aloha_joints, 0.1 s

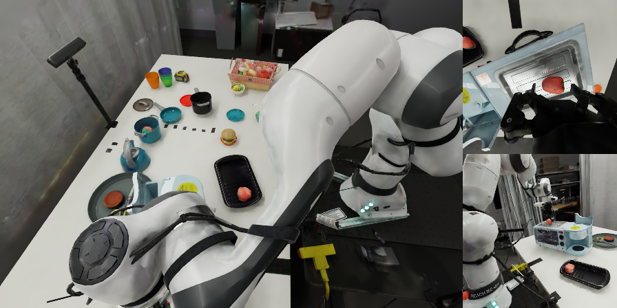R joints 25 32 13 -90 -9 120 42, 556 407 224, -2 -2 -100, 1 100 -2, 88. Camera 411 467 823, 8 -63 -78, -99 -13 0
[0.439, 0.563, 0.233, -1.572, -0.151, 2.102, 0.733, 0.99]

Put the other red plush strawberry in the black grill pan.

[0.438, 0.556, 0.230, -1.616, -0.160, 2.162, 0.738, 1.00]
